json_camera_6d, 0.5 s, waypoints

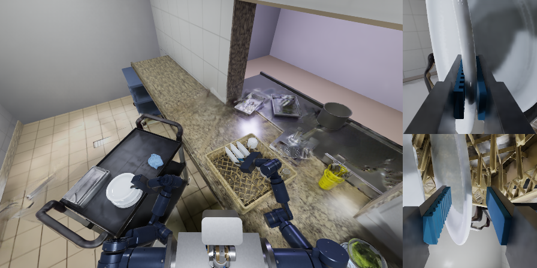R 267 198 1216, -51 9 85, -65 62 -45, 31. L -450 352 1106, -83 29 47, 53 65 54, 7. Camera 1181, -3 -70 -71
{"right": {"position": [0.267, 0.198, 1.216], "rotation": [0.566, 0.783, 0.259, -0.647, 0.616, -0.449], "gripper": 0.031}, "left": {"position": [-0.450, 0.352, 1.106], "rotation": [0.149, -0.702, 0.696, 0.531, 0.651, 0.543], "gripper": 0.007}}

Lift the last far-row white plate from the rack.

{"right": {"position": [0.256, 0.198, 1.238], "rotation": [0.568, 0.780, 0.262, -0.645, 0.620, -0.447], "gripper": 0.030}, "left": {"position": [-0.452, 0.368, 1.125], "rotation": [0.149, -0.710, 0.688, 0.523, 0.647, 0.555], "gripper": 0.000}}
